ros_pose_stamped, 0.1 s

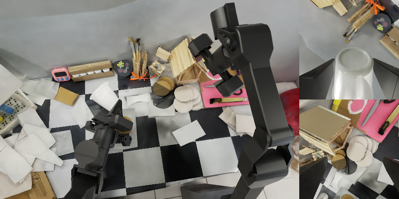R 434 -220 213, 27 -2 -96, -86 -45 -23, 84. L 377 89 170, 94 -34 -7, 19 66 -72, 54. Camera 149 4 750, 37 -5 -93, -13 -99 0
right_pose: {position: {x: 0.4338, y: -0.2197, z: 0.2127}, orientation: {x: -0.843, y: 0.520, z: -0.120, w: 0.063}}
right_gripper: {position: 0.0844}
left_pose: {position: {x: 0.3774, y: 0.0895, z: 0.1700}, orientation: {x: -0.169, y: 0.712, z: -0.373, w: 0.570}}
left_gripper: {position: 0.0543}

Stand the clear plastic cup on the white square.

right_pose: {position: {x: 0.4340, y: -0.2195, z: 0.2124}, orientation: {x: -0.843, y: 0.520, z: -0.120, w: 0.064}}
right_gripper: {position: 0.0860}
left_pose: {position: {x: 0.3588, y: 0.0719, z: 0.1744}, orientation: {x: -0.072, y: 0.722, z: -0.331, w: 0.603}}
left_gripper: {position: 0.0541}
